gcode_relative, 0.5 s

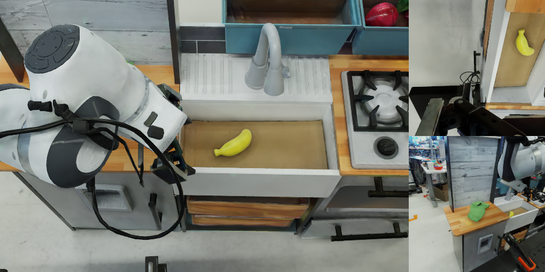R 553 -168 159, 4 -40 -91, 100 8 0, 84. Camera 230 -196 922, 41 0 -91, 0 -100 0

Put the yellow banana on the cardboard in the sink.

G91 G1 X0.0 Y0.0 Z0.0 A0.0 B0.0 C0.0 S84.8
